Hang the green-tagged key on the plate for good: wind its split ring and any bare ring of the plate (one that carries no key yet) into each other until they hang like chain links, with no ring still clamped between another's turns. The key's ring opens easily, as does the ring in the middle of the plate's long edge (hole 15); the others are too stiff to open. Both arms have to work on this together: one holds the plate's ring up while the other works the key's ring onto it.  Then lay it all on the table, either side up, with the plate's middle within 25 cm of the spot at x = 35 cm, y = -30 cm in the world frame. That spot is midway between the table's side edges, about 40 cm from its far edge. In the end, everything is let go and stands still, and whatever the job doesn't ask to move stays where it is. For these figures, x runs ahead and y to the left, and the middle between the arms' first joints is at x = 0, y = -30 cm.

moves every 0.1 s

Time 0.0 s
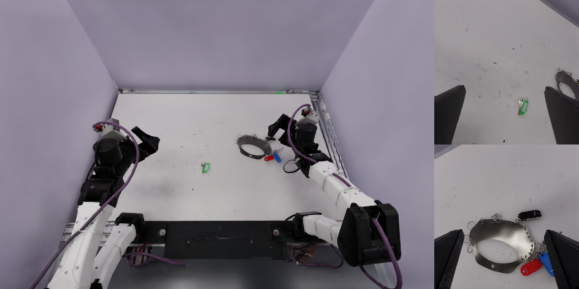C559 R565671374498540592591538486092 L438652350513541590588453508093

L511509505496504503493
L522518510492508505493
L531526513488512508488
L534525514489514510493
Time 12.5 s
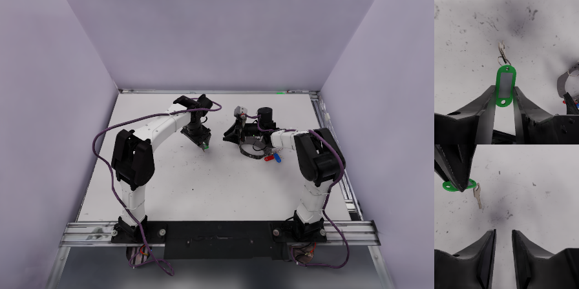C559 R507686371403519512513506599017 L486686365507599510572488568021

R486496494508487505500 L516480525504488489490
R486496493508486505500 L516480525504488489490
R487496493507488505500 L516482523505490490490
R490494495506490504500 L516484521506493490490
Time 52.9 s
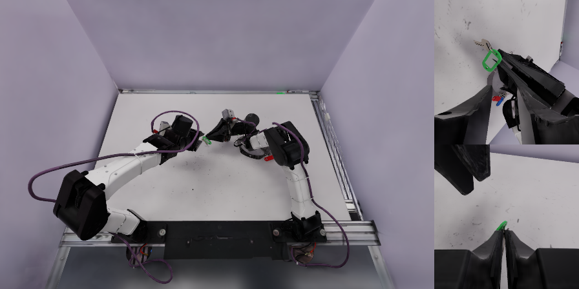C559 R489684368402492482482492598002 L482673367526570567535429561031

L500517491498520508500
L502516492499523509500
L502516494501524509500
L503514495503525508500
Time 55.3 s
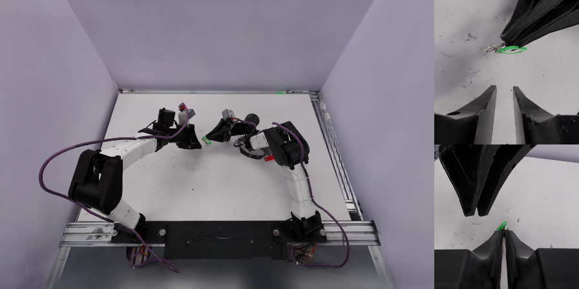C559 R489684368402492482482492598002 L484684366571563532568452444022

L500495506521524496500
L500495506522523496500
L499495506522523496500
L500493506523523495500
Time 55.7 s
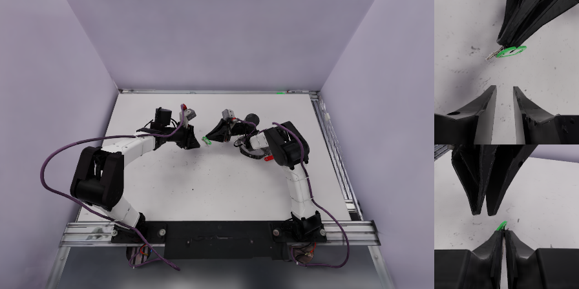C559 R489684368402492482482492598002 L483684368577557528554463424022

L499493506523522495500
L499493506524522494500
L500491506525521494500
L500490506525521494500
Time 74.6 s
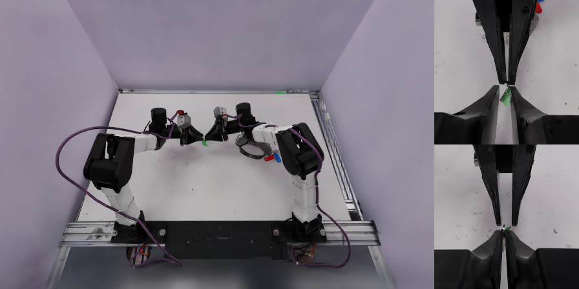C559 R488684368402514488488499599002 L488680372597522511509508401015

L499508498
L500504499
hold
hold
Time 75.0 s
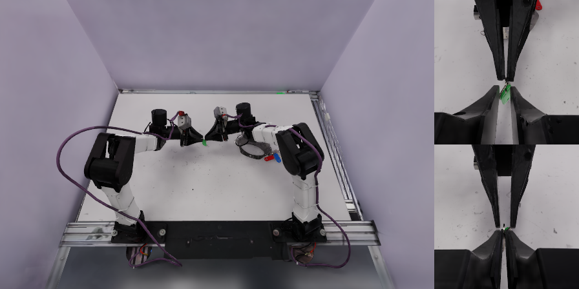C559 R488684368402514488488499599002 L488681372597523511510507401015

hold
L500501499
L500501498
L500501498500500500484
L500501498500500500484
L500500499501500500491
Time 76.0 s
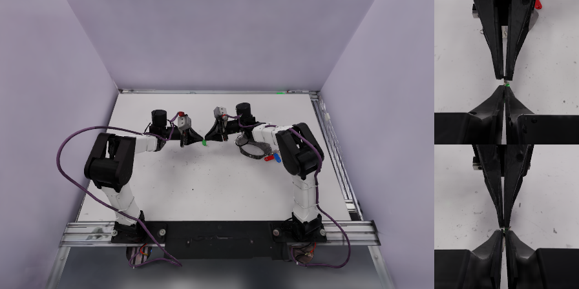C559 R488684368402514488488499599002 L488682371597523511510507401004

hold
hold
hold
R500499499500500500514
R500499500500500500511
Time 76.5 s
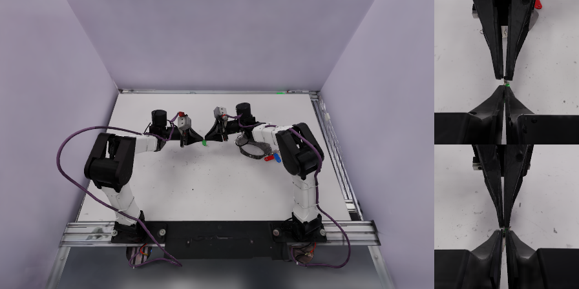C559 R488684368402514488488499599008 L488682371597523511510506401004

R500499500500500501509
L500498501
L500497501
L500497501
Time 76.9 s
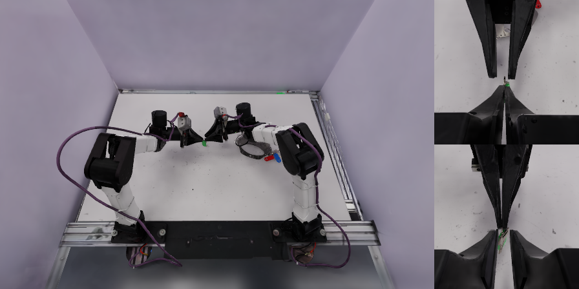C559 R487684368402514488488498599013 L488682371597523511510506401004

R505499499 L500497501
R510499500 L500498501
R514499500 L500498501
R515499499 L500497501
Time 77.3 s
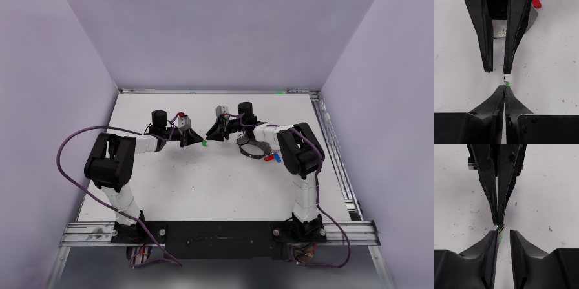C559 R489683370401513489489498599013 L488683371597523511510506401004

R514499496 L500497501
R512499493 L500497501
R512498492 L500497502
R512497492 L500497502
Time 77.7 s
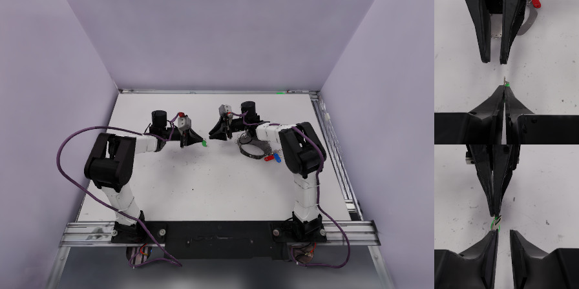C559 R492684371401513490490499599013 L488683371597523511510506401004

R511496492 L500497502
R508496491 L500497502
R505495490 L500497502
R504494490 L500497502
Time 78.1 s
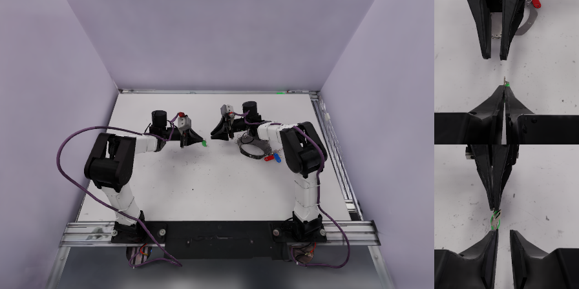C559 R494684371401513490490500599013 L488682371597523511510506401004

R504494490 L500498502
R504493490 L500498501
R503493492
R502495496
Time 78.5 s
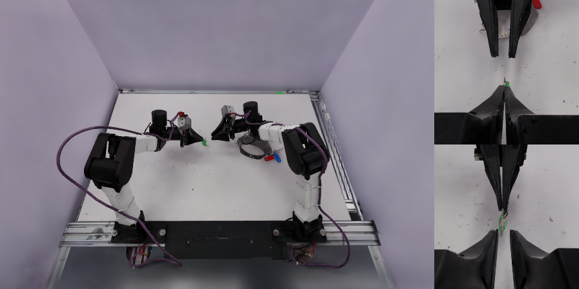C559 R495683369402513488488499599013 L488682371597523511510506401004

R501499498
R501503499
R500504500
R500502501
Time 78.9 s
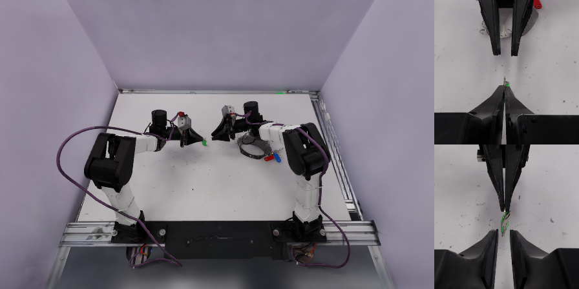C559 R495682368402513488487499599013 L488682371597523511510507401004

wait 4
R504501503496506495500 L501501491499497502497
R510502505492511491500 L502502483499494505497
R514502507489516487500 L503503475498491508497
R518499509488520486500 L503508470496489509497
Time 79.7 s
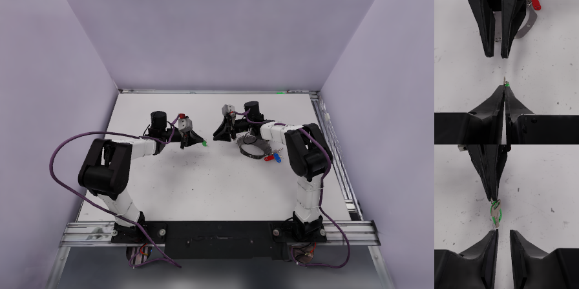C559 R497683369402519494495505600013 L489679367596525515513511401004

R519500509487521484500 L502513472495487509497
R519504508485522484500 L499519473494485509497
R519508508484523483500 L499520474493484508497
R520508508484523483500 L499518475494483507497
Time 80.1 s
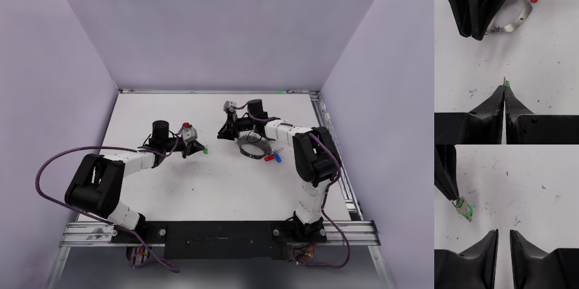C559 R501682371406532508514516598013 L491680357591533524521511403004

R521506509485524483500 L499514477496482505497
R521504510486524483500 L498513478497482504497
R521502512487524483500 L498511480498481502497
R520499513489524483500 L498510482498480501497
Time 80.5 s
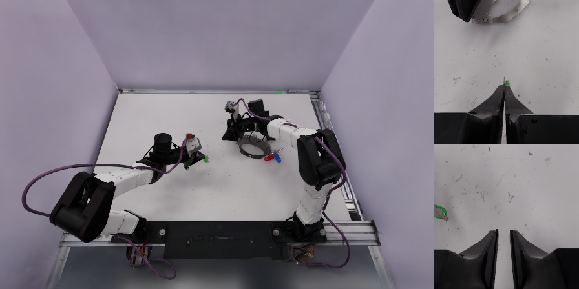C559 R506685371414547518532525591013 L492681349587537533531511405004

R519497514490524483504 L498509482499480499497
R519496513492523483500 L497508483499480498497
R519495513493523484500 L496507483500479497497
R520496512493523484500 L496506484500479496497
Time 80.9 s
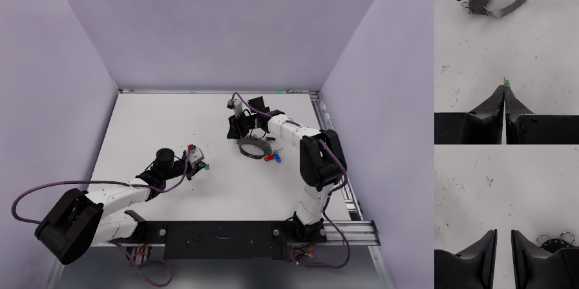C559 R513687375429564529556527578016 L493682340582537545544512411004

R519497511494523483500 L496506484500478495497
R517496511495523483500 L495505485500478493497
R517497510496523483500 L494505486500477492497
R517500510496523483500 L493504486500477491497
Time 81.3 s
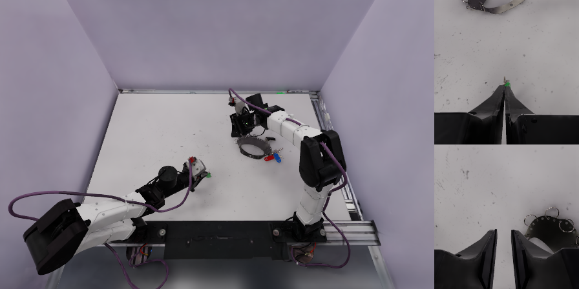C559 R517688377443575535571522567016 L494683332578534553553512416004

R519503510496523482500 L492502495500480492497
R519505511497523482500 L491501504500484494497
R519509511497522481500 L490501511499487495497
R520514510497522480500 L491503509499490496497
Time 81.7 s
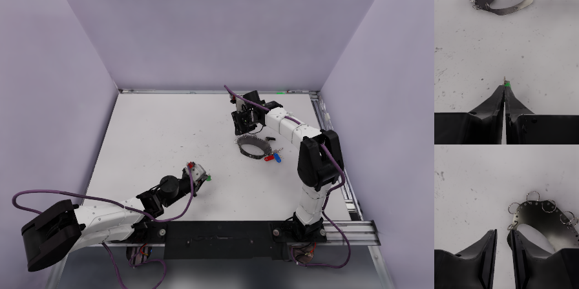C559 R523688379464584541586512550016 L494683329573530562562510422004

R520516509497522480505 L493504506499493497497
R521514509499522480505 L494505505499494498497
R521512510500522480500 L496505503499496499497
R521511511502521479500 L498504502
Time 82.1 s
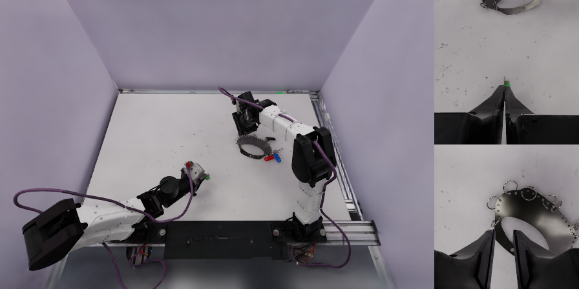C559 R528692381486590542594498535020 L492683330570529565566508425004

R521511511503521479500
R522512510504520478500
R523512509505520478500
R523511510506519478500
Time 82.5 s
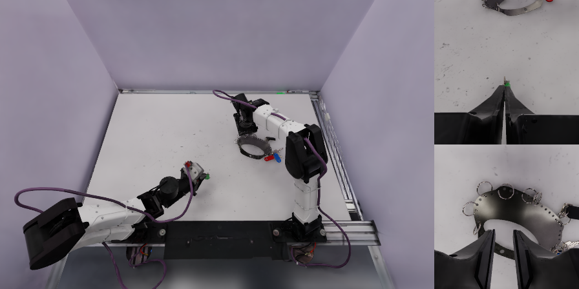C559 R533697383508590543596482521020 L492683331569528566567508426004

R522509510507518479500
R520507510507516480500
R517505510507514482500
R512502508507510486500
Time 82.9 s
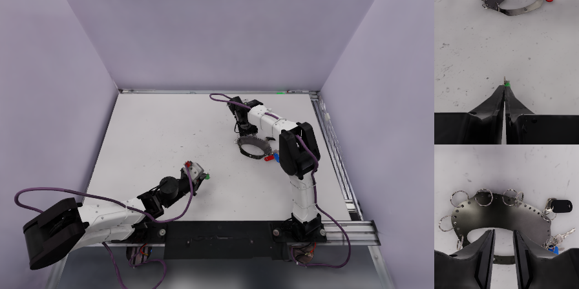C559 R538700385526587543594467510020 L492683331569528566567508426004

R511501507507509487500
R510501507507508487500
R511503507507509486500
R511505507507509486500
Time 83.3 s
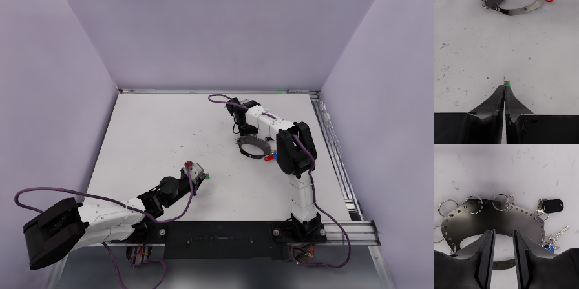C559 R541701386534583544592460504020 L492683331569528566567508426004

R509503506506507488500
R507500506506506490500
R504497506506504492500
R502497506505504493500
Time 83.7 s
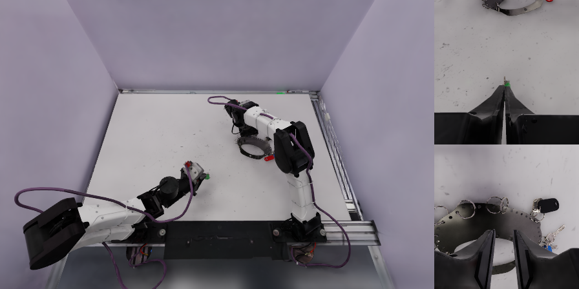C559 R543702387539581544590456500020 L492683331569528566567508426004

R501498505505503494500
R501498505505503494500
R502499503504502495500
R502499503503502496500
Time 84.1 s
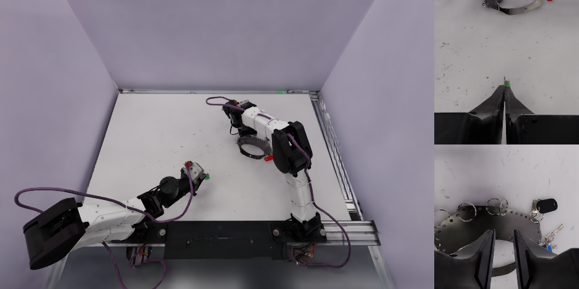C559 R542702387542579545589453498020 L492683331569529566567508426004

R503498503502501498500
R502498503
hold
hold
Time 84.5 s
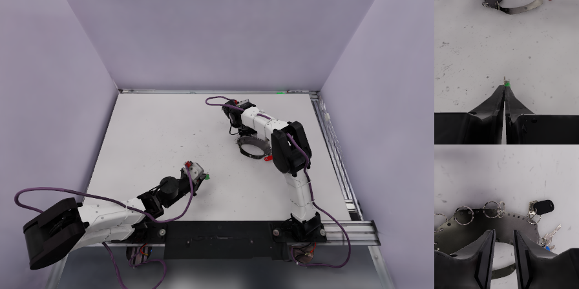C559 R543702388545577546587451496020 L492684331569529566567508426004

hold
hold
R503506503499500501506
R505510506499500501506
R506514508498500501505
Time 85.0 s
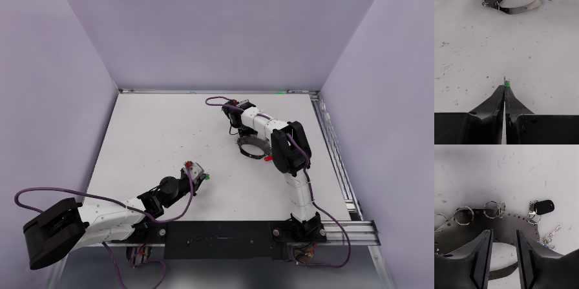C559 R543703388545577546587451496025 L492684331569529566567508426004

R505516508
R506514509
R505511509
R503509509
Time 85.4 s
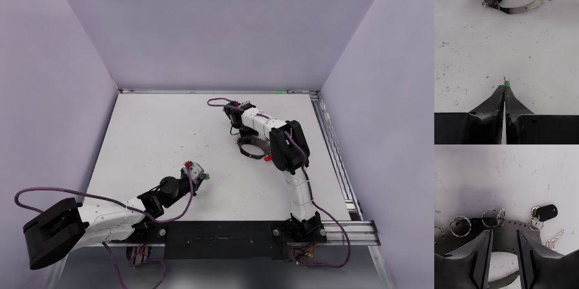C559 R545706389546577544587451496026 L492684331569529566567508426004

R502508507499498503500
R502510506
R503511505498498502500
R501510504498498502500
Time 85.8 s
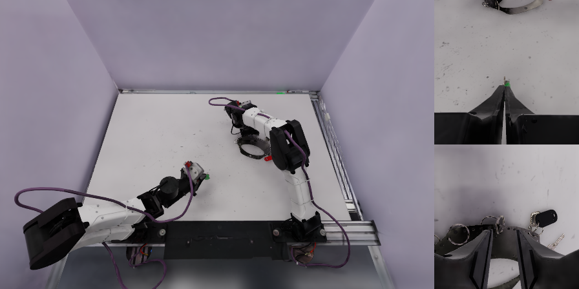C559 R546707391546577544587451495026 L492684331569529566567508426004

R500508503498498502500
R499507502498498502500
R499505502499498502500
R499505502499498502500
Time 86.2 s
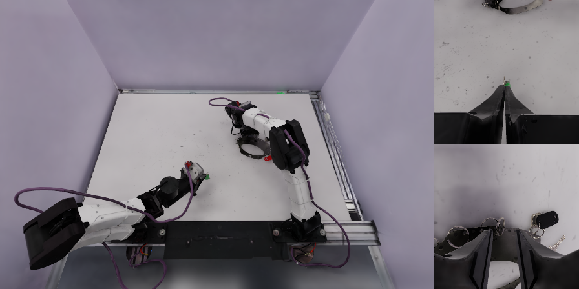C559 R546708391546577544587451495026 L492684331569529566567508426004

R499505501499498502500
R499505500498498502500
R500505499
R501504498
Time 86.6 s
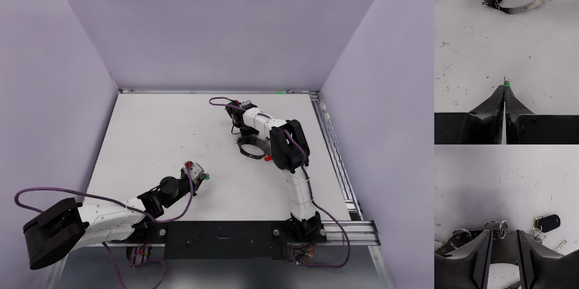C559 R546708392544578545588452497026 L492684331569529566567508426004

R501504497
R501503497
R501503497
R501501498
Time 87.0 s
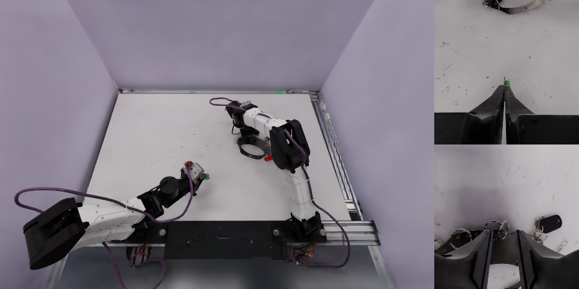C559 R546709392543578544588452498026 L492684331569529566567508426004

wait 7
R502500500
R504500501
R504500501
R504500501
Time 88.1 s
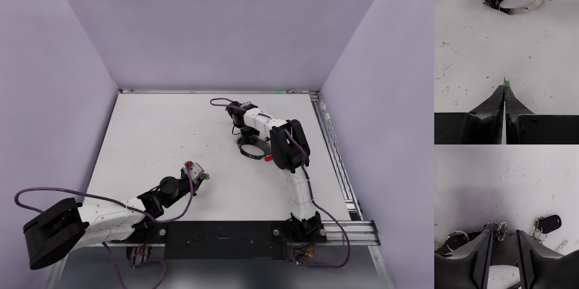C559 R547710391544578544588452498026 L492684331569529566567508426004

R502499502
R501499501
R501499501
R501499501
R501499501
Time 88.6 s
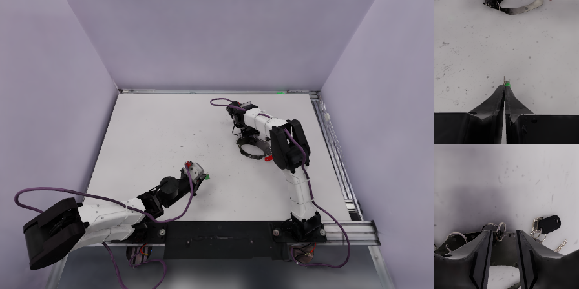C559 R547710391544578544588452498026 L492684331569529566567508426004

hold
hold
hold
hold
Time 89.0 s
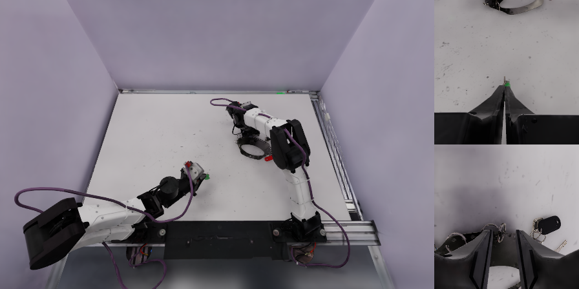C559 R547710392544578544588452498026 L492684331569529566567508426004

hold
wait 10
R500499500500501500492
R500498500500501500492
R500498501500501500485
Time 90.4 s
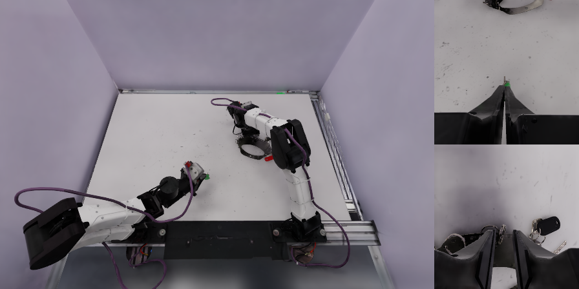C559 R548710392544578544588452498018 L492684331569529566567508426004

R498498501501500501488
R497498501501500501489
R497498501501500501493
R497497502
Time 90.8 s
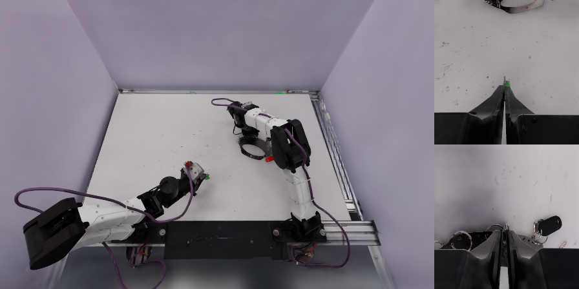C559 R548710392544578544588452498003 L492684331569529566567508426004

R497497502
R497498502
R497497502
R497498502
R497498502
R497498502
R498498501
R498498501
R498498501
R499498501
R499498501
R499498501
R499498501
R499498501
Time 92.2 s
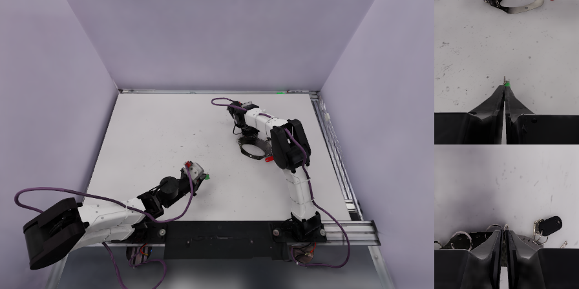C559 R548710392544579544588453497003 L492684331569529566567508426004

R500498501
hold
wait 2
R502499500499498506498
R503500499498497513498
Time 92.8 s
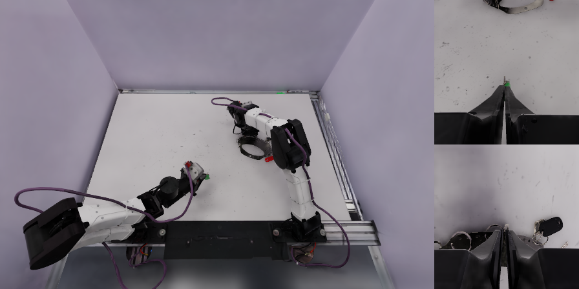C559 R547710392542580544589455498003 L492684331569529566567508426004

R502499498497495519498
R503499498496494523498
R499502499496492524498
R494505498496490525498
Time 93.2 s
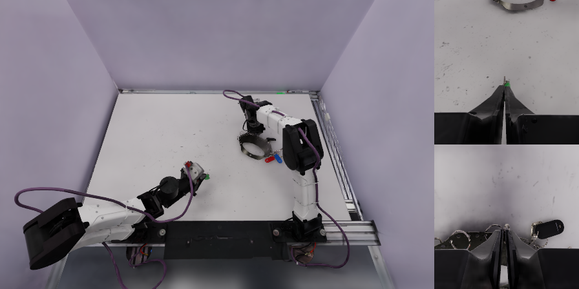C559 R548706392524587543597475499003 L492684331569529566567508426004

R488508495496489525498
R484508494496489526498
R479508492494487518498
R475507491492485511498
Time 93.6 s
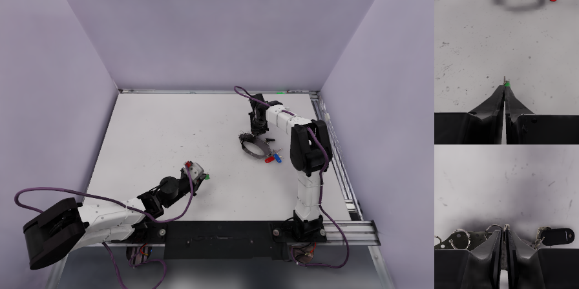C559 R546706390503592540600494505003 L492684331569529566567508426004

R471507487491482504498
R470507485490482501498
R468512478488481498498
R470519472485481496498
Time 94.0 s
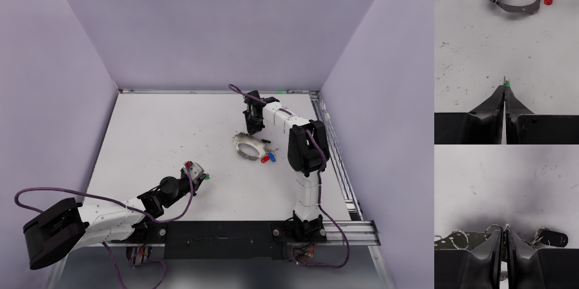C559 R538702388496593537598497518003 L492684331569529566567508426004

R474522467483481495498
R476521465483481495498
R478520463484482495498
R479519463484482494498
